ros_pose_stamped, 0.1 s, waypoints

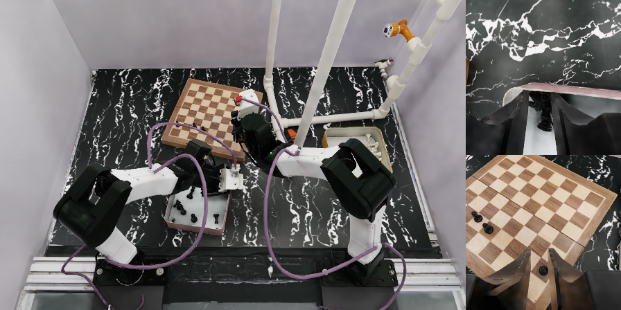R 422 15 131, 90 34 -28, 36 -93 1, 19. L 244 49 41, 11 -74 -66, -97 8 -25, 24. Camera -188 22 969, 51 1 -86, 1 -100 -1
right_pose: {position: {x: 0.4222, y: 0.0151, z: 0.1311}, orientation: {x: -0.786, y: -0.148, z: -0.590, w: 0.105}}
right_gripper: {position: 0.0186}
left_pose: {position: {x: 0.2439, y: 0.0493, z: 0.0410}, orientation: {x: 0.580, y: -0.703, z: 0.352, w: 0.213}}
left_gripper: {position: 0.0235}

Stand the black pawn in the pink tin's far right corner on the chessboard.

right_pose: {position: {x: 0.4225, y: 0.0154, z: 0.1318}, orientation: {x: -0.788, y: -0.146, z: -0.590, w: 0.103}}
left_pose: {position: {x: 0.2401, y: 0.0506, z: 0.0353}, orientation: {x: 0.588, y: -0.698, z: 0.345, w: 0.219}}
left_gripper: {position: 0.0239}
